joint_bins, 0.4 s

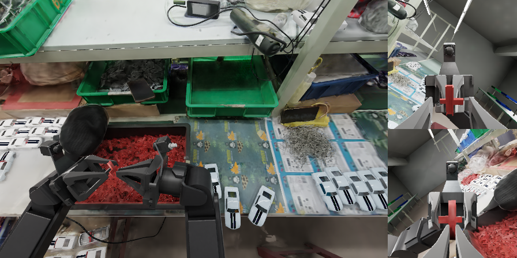R joints -52 15 17 -54 -104 42 73, 584 -105 284, 13 99 9, 82 -6 -56, 6. L joints 53 3 -21 45 90 -48 -49, 589 -73 291, 14 -94 32, -83 7 56, 38. Camera 484 -276 634, 52 3 -85, 0 -100 -4

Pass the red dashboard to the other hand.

128 128 128 128 128 128 128 0 128 128 128 127 129 127 128 97
